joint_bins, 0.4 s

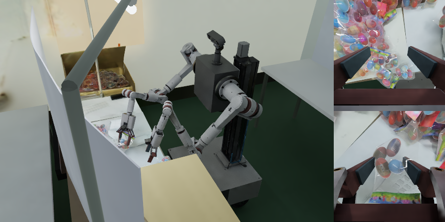R joints 150 -105 -106 -60 15 95 -16, 685 22 81, 33 30 -90, 67 -74 0, 60. L joints -122 -98 113 -119 0 132 -16, 597 286 166, 34 -5 -94, -15 -99 0, 78. Torso joints 453. Base. Camera 904 1479 1320, -27 -78 -56, -94 33 0

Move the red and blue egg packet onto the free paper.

135 107 105 149 131 111 150 136 128 128 128 128 128 128 128 254 128 128 128 128
